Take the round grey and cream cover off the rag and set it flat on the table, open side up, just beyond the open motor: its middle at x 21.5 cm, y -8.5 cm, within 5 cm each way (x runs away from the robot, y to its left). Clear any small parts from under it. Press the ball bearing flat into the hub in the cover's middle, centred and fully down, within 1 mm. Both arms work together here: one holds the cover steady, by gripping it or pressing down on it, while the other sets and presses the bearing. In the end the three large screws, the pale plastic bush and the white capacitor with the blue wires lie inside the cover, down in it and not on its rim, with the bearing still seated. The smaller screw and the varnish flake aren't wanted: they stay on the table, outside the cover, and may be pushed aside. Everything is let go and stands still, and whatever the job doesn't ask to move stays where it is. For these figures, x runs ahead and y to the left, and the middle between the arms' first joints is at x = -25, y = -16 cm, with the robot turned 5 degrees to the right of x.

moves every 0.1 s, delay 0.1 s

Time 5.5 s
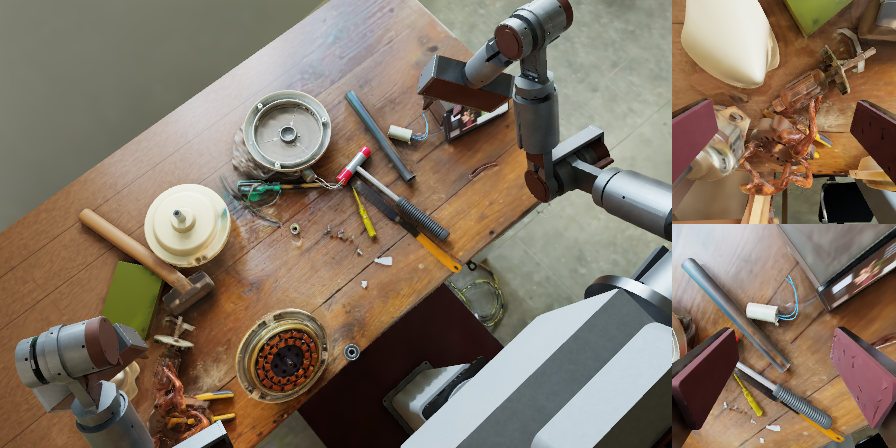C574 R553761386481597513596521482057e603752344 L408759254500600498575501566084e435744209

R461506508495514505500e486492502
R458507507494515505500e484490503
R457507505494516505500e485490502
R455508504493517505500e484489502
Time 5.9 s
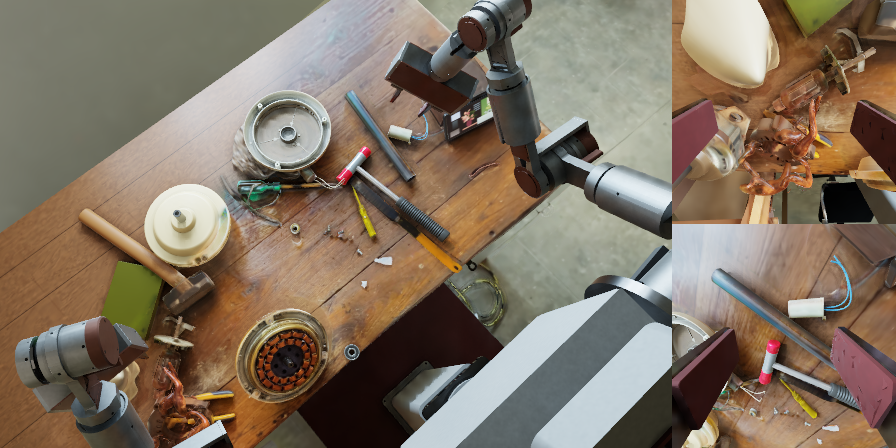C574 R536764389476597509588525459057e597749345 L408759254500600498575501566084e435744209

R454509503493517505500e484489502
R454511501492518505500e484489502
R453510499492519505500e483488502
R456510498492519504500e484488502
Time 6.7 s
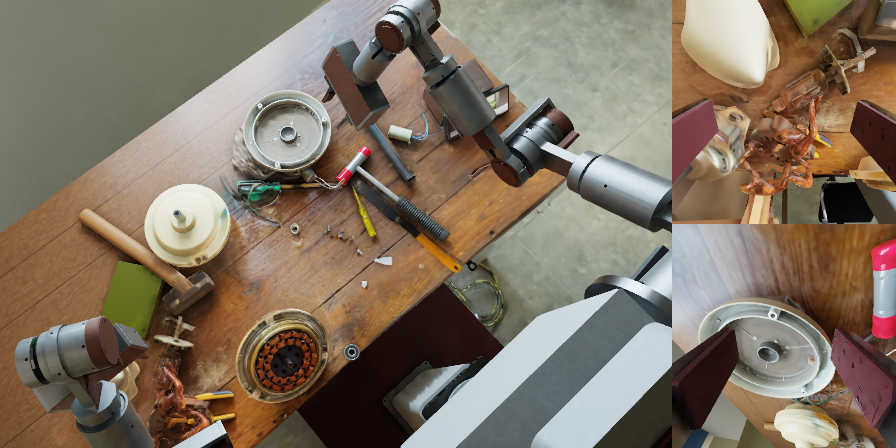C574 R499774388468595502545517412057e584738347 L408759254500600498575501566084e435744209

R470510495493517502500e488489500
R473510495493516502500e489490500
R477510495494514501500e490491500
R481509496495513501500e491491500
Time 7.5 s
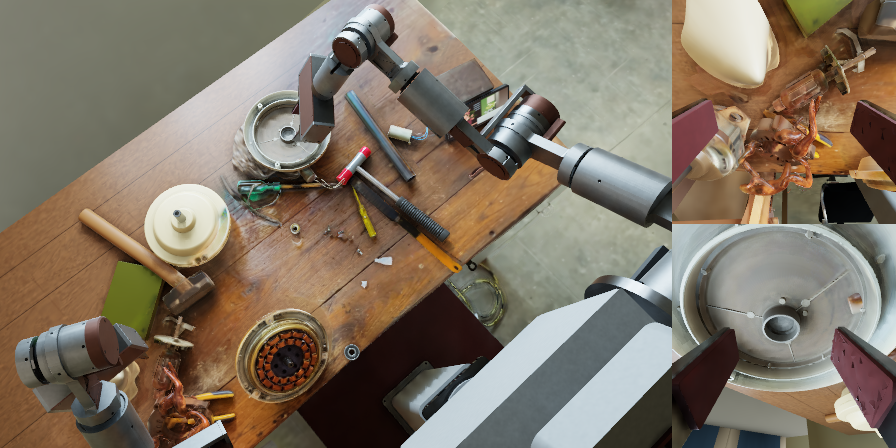C574 R480782385465594499505501400057e576731347 L408759254500600498575501566084e435744209

Re500500500
hold
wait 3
L501501504e500499502
L507504516500499499500e502498507
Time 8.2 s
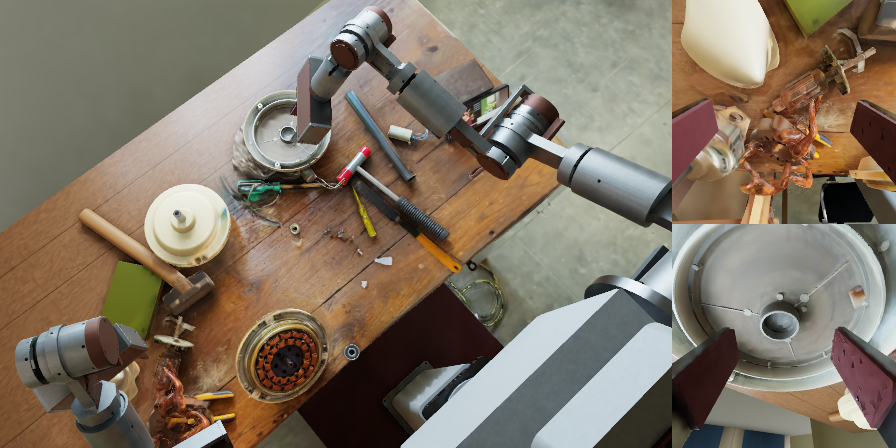C574 R479782385464593499503500400057e576731347 L408759254500600498575501566084e436744210

L515508532501498498500e505496514
L524512548501498498500e508494520
L533515557500497498500e509492525
L542518564500496497500e512490529
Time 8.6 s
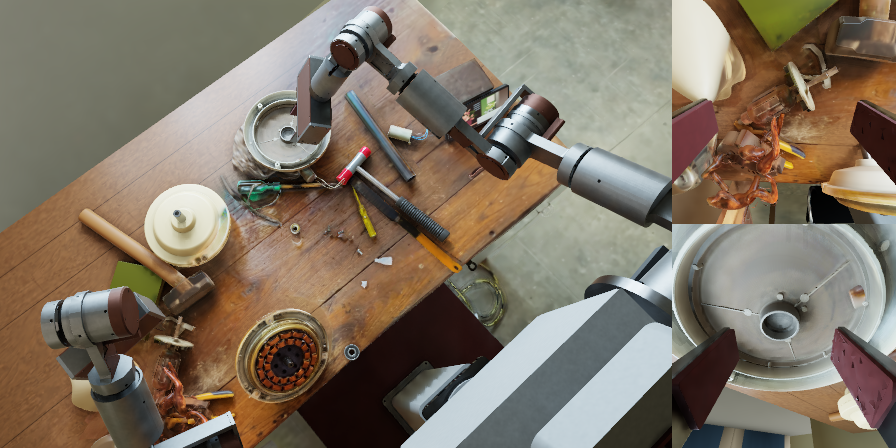C574 R479782385464593499503500400057e576731347 L415764270502600499572499570084e438742216

L550520567500496497500e515488532
L558521568500495498500e517485534
L563521564499493499500e519483535
L564521558499492500500e520482534
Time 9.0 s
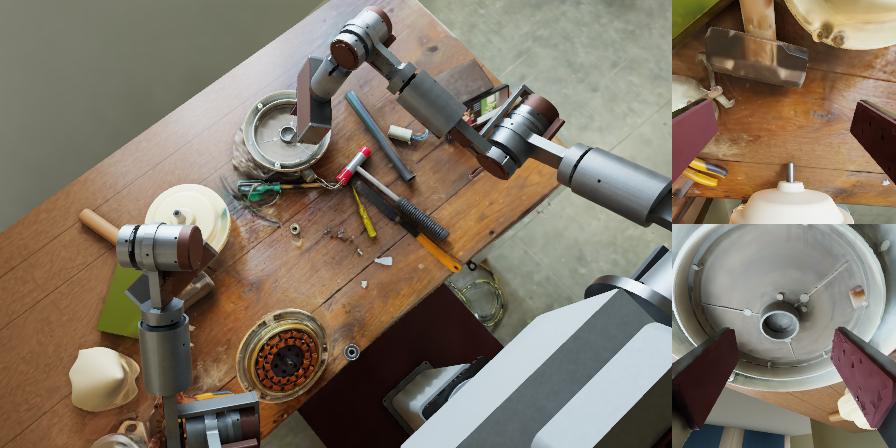C574 R479782385464593499503500400057e576731347 L437773298506600499565497576084e444736229

L564521553500492500500e521481533
L560521546500491501500e522480531
L552520537500490503500e522481528
L545517530500490503500e520481524
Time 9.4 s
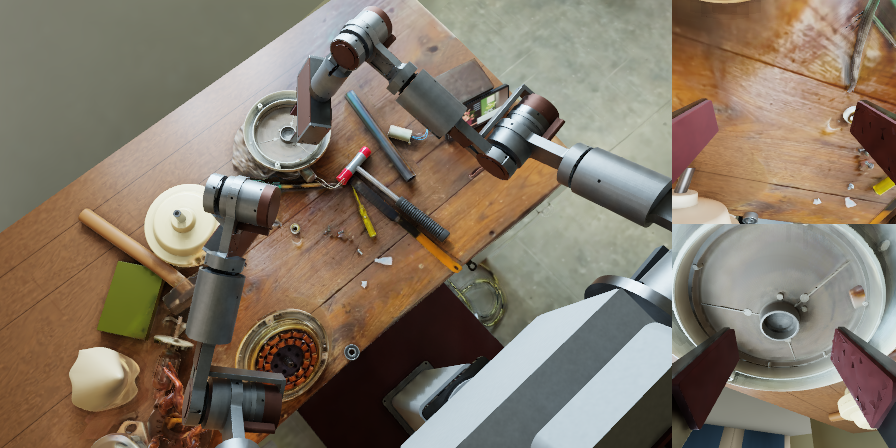C574 R479782385464593499503500400057e576731347 L463783320505600499553499585084e453729243

L537514525500491503500e519482521
L527511520501493503500e516485517
L519508514501495502500e511490511
L511504508501497501500e507494506
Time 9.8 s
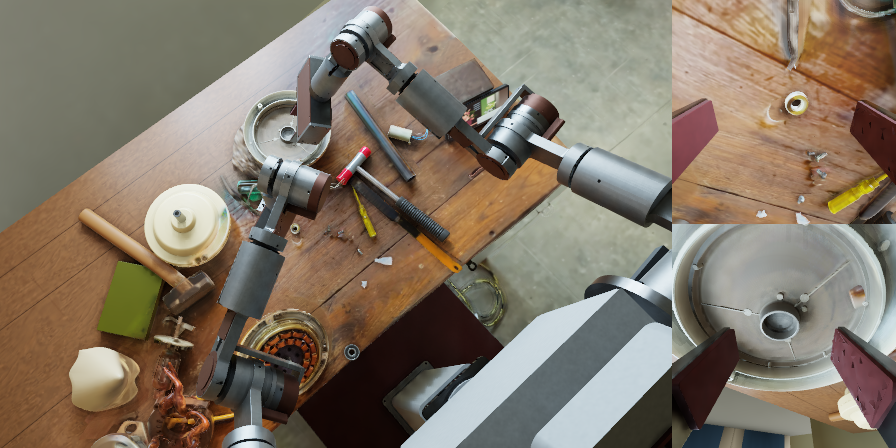C574 R479782385464593499503500400057e576731347 L478789330501600500542500591084e460722251

L504501503e502498502
hold
hold
hold
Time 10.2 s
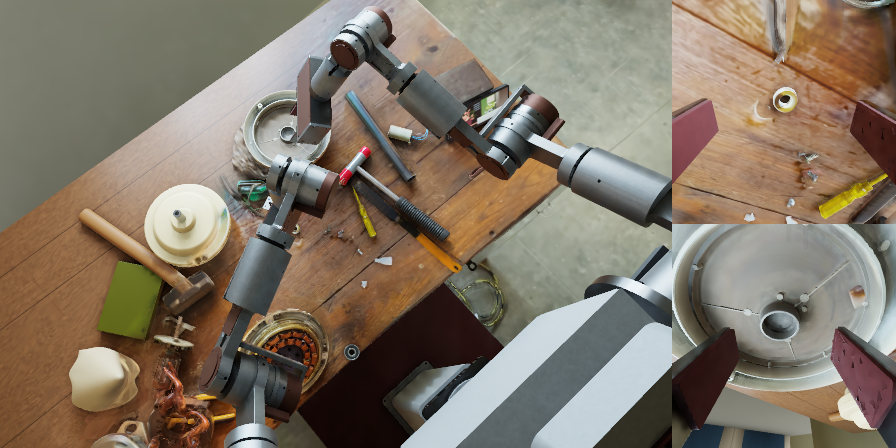C574 R479782385464593499503500400057e576731347 L480790331500600500540500592084e461721252

hold
R497506501 L500504500500500500460
R493510502 L500508500500500500460
R492511502 L500510500500500500475
R492510502 L500509500500500500491
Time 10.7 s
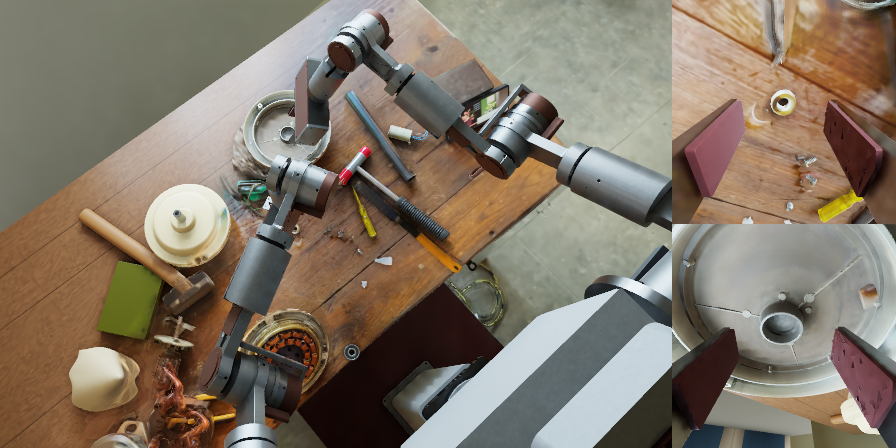C574 R477785385464593499503500400057e575730347 L479791332500600501539499592047e461721252

R493511501 L500509500500500500495
R496507501 L500506500e508505499
R496508500 L501508500e509506499
R495511500 L501513500
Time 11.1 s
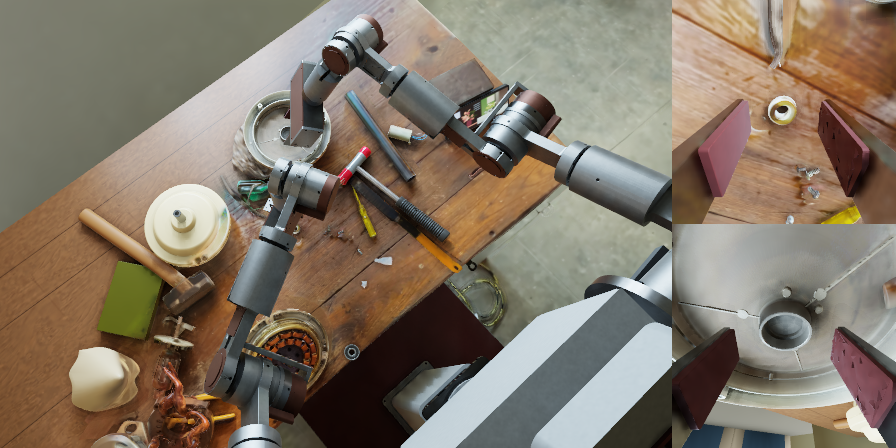C574 R475789386464593499503500400057e573728347 L479795332500600501540499592042e463723252

R495512500 L500514500
R497507500500500500460 L500508499500500500460
R499502500500500500460 L501502499500500500460
R500500500500500500461 L500501500499500500479
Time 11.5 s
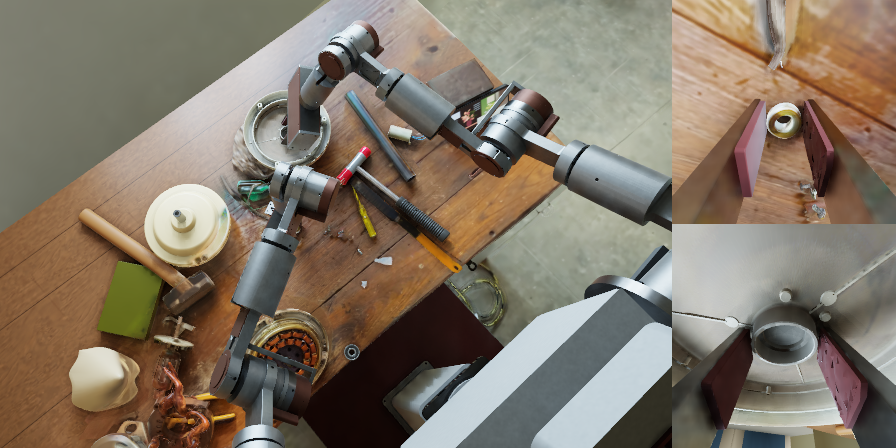C574 R473793386464593499503500400040e572727347 L479799332500600500540500592021e464724251

R500500500500500500461 L500501500500500500482
R500500500500500500461 L500500500500500500482
L500500500500500500482
R500487500 L500477500
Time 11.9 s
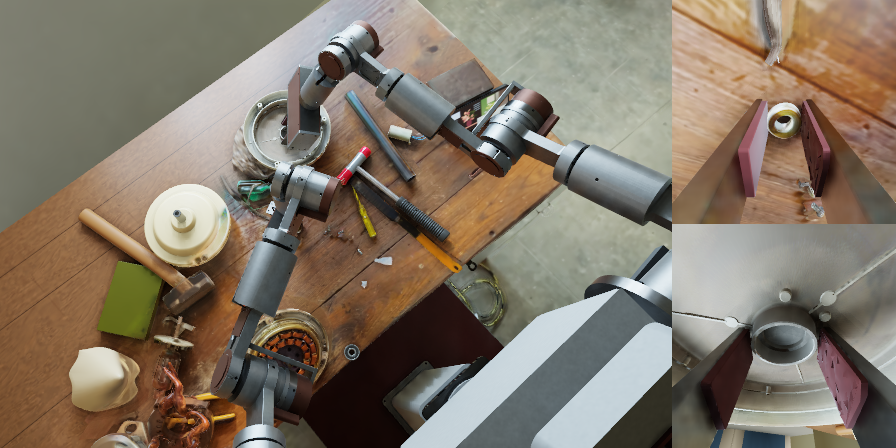C574 R473793386464593499503500400040e572727347 L480799332500600500540500592020e464724251

R500475500 L500454500
R503470481500492500490 L487456486500493497490
R508469462500484500490 L473465470500485494490
R508469456500481500490 L467467465500482494490
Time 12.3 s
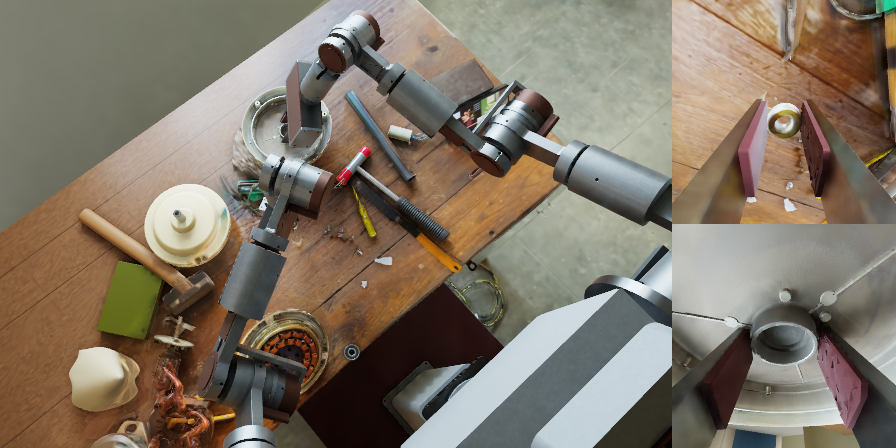C574 R475782380464593496512500401040e572727346 L477783328503600501533498595020e458723249

R508470455500481500490 L467468465500482494490
R509470455499482500490 L468469465501483494490
R509470455499481500490 L468468465501483493490e465505472
R508469456500481500490 L468469465500482493490e467502473
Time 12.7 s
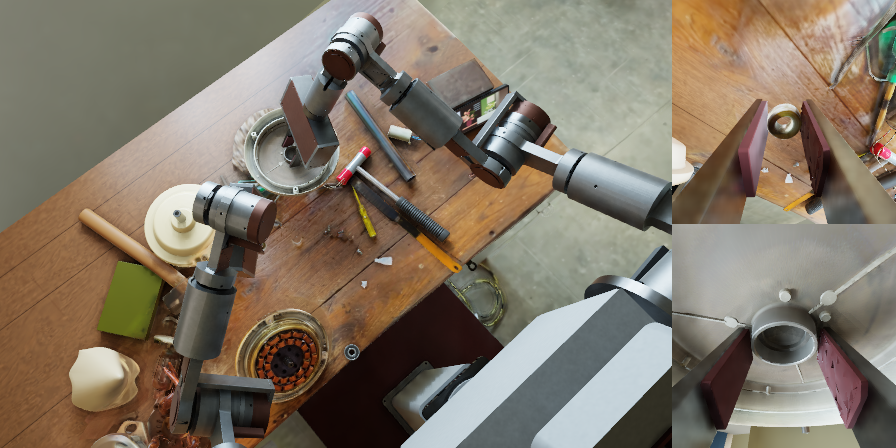C574 R479769361467593485540499408040e572730342 L463769312513599504505495600020e446729238

R508469455500481500490 L467467465500482494490
R505483475500489500490 L482482481500491497490
R500495493 L495496494
hold
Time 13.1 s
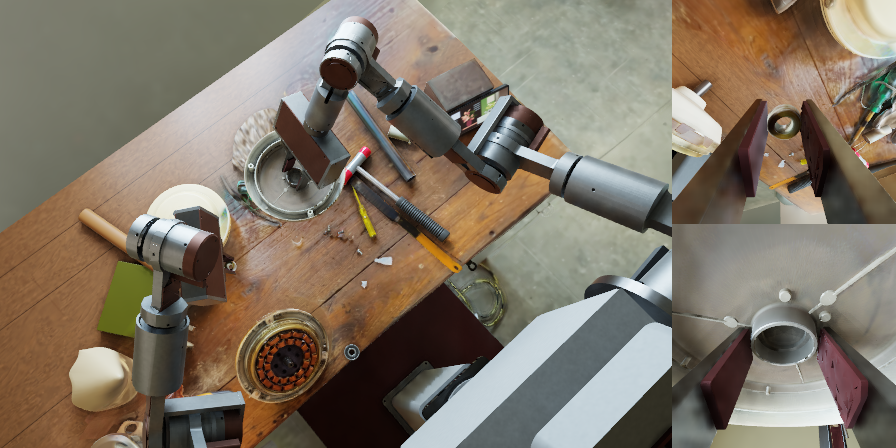C574 R481760346471593478558499419040e570729340 L453758301518598507485496599020e437730230

hold
hold
R494510490e500503495
R481535463e499511482
R471561433501499499490e498519468
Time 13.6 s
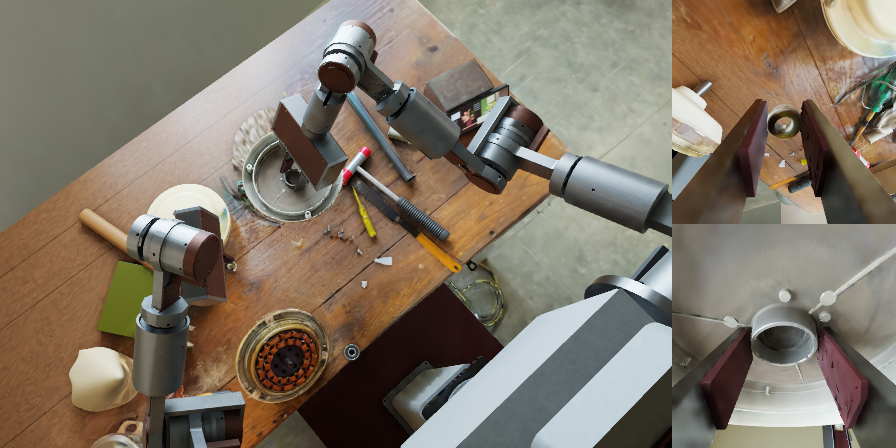C574 R479763343470593479558500418040e570731338 L453759301518598507485496599020e437730230

R471573415501497500490e499521461
R478564419e500518464
R489543445e500511475
R496516478e500504490
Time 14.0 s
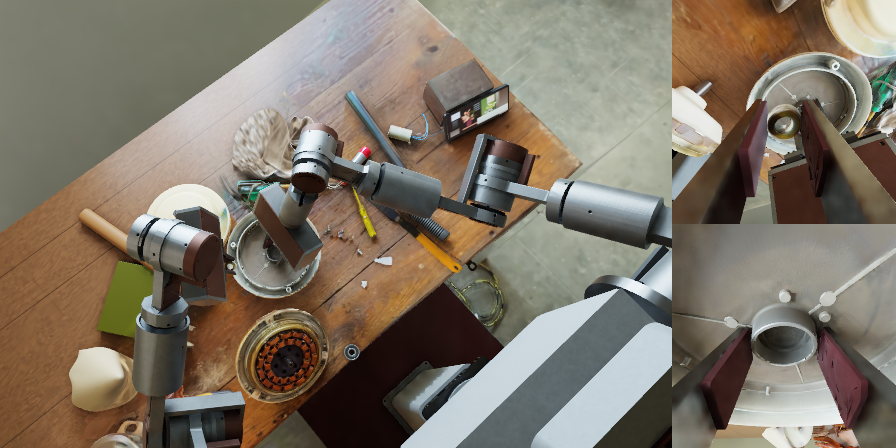C574 R469791312471594479560501420040e570738324 L453759301518598507485496599020e437730230

R499502496
hold
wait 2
R500506499
R501512499
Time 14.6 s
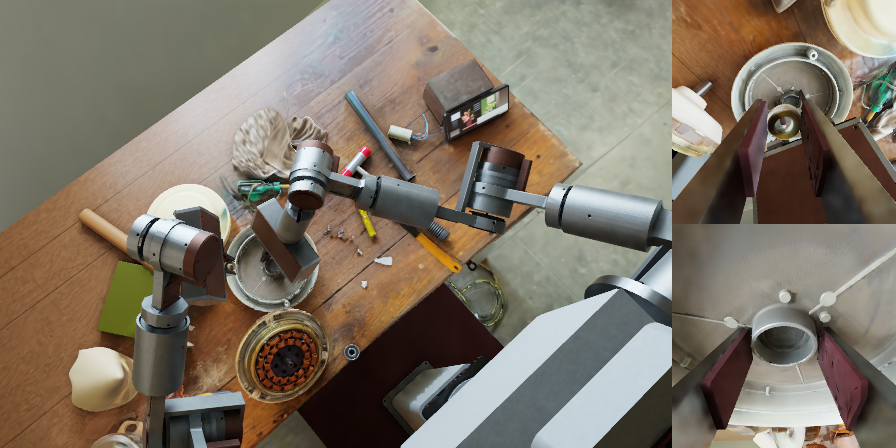C574 R468793308471593479560501420040e570739322 L453759301518598507485496599020e437730230

R501509499
R500506500
R500505500
R500503500500500500515e501500506
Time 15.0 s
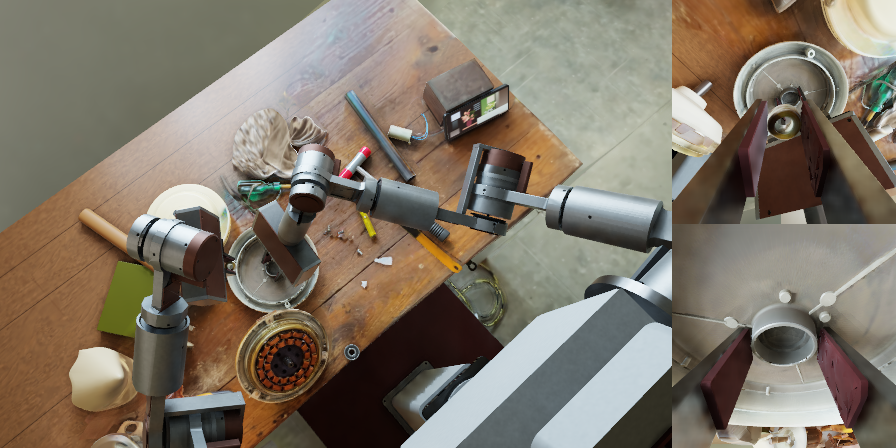C574 R468797308471593479560500420040e570740321 L453759301518598507485496599020e437730230

R500501500500500500515e501499507
R500500501500500500511
hold
hold
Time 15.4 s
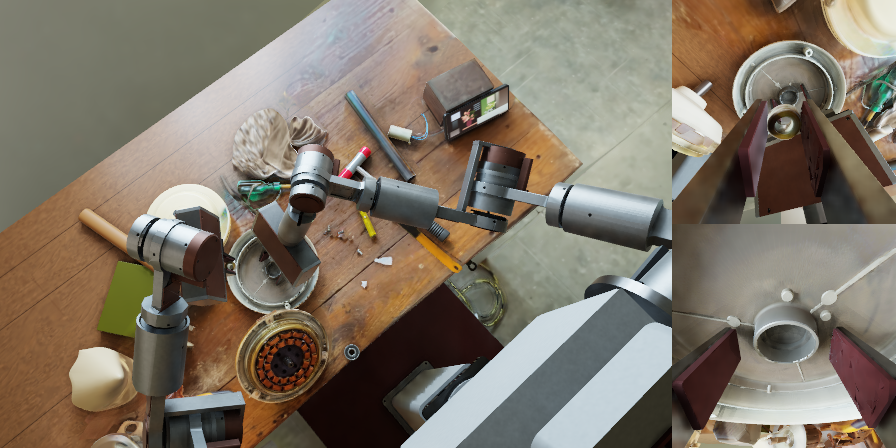C574 R468797307471593479560500420055e570739323 L453759301518598507485496599020e437730230

hold
R500488500
R500475500
R510464492501504498495
R519457483502508496495
R522454480503508495500
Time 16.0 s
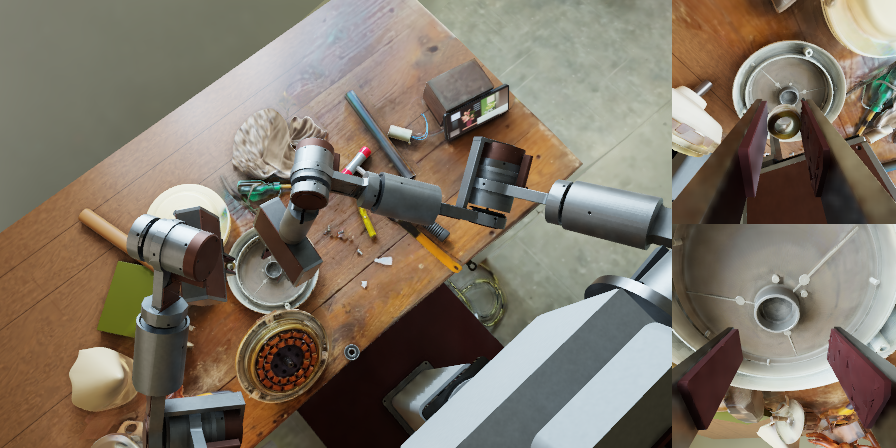C574 R471785306472594481556500417052e569738324 L453759301518598507485496599020e437730230

R523454479503508495500
R523454479503508495500
R523455479503508494500
R512473488502504497500
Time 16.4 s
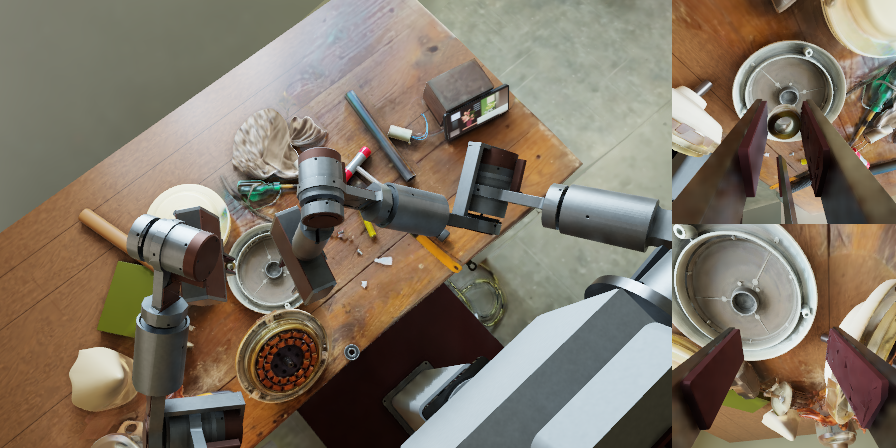C574 R482766297479597489544499410051e566735320 L453759301518598507485496599020e437730230

R501494497e498500491
Re500502493
hold
hold
